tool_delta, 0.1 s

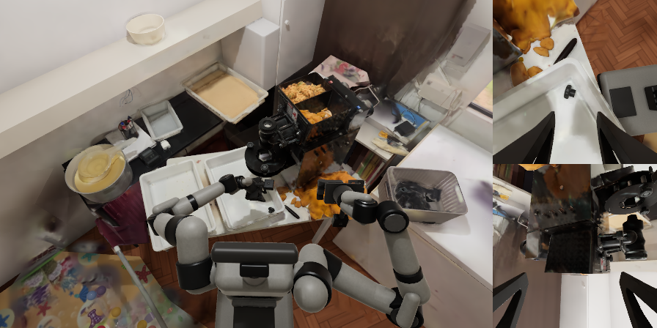R 270 763 417, 5 63 77, -100 2 5, 89. L 55 1120 545, 57 81 -9, -18 2 -98, 40. Camera 1324, -2 84 54, 100 2 0

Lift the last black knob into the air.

L497492531494493511499
